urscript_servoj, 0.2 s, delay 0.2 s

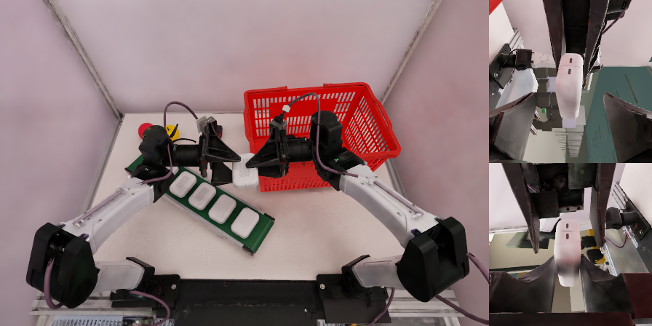R joints 26 77 60 6 -65 80, 217 -14 335, -2 100 -9, 0 -9 -100, 27. L joints -24 75 50 30 65 -95, 222 24 334, 4 -100 -1, -1 -1 100, 86. Camera -140 -8 872, 56 2 -83, 0 -100 -2
servoj([0.4475, 1.3438, 1.0444, 0.0967, -1.1386, 1.3941]) # right
rq_move(174) # right
servoj([-0.4214, 1.3112, 0.8782, 0.5310, 1.1403, -1.6514]) # left
rq_move(3) # left

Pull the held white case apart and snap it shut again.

servoj([0.4452, 1.3776, 1.2861, -0.4541, -1.0838, 1.0788]) # right
rq_move(255) # right
servoj([-0.4854, 1.1553, 1.1999, -0.3595, 0.8291, -1.1315]) # left
rq_move(0) # left
